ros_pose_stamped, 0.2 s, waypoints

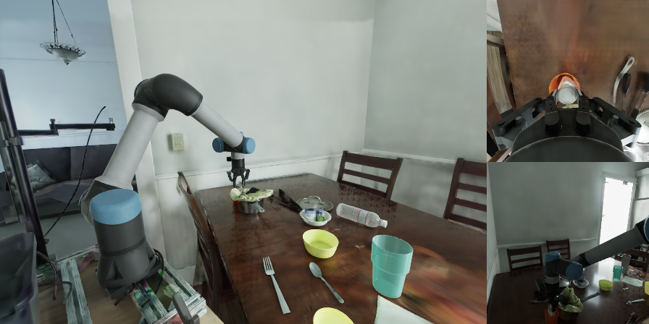R -125 648 113, -1 0 -100, 50 87 0, 39. Camera 602 -158 475, -63 74 -21, 77 64 -4
pose: {position: {x: -0.1248, y: 0.6480, z: 0.1127}, orientation: {x: -0.258, y: -0.966, z: 0.001, w: 0.002}}
gripper: {position: 0.0388}

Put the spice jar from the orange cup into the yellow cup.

pose: {position: {x: -0.1242, y: 0.6486, z: 0.1681}, orientation: {x: -0.257, y: -0.966, z: 0.000, w: 0.002}}
gripper: {position: 0.0000}
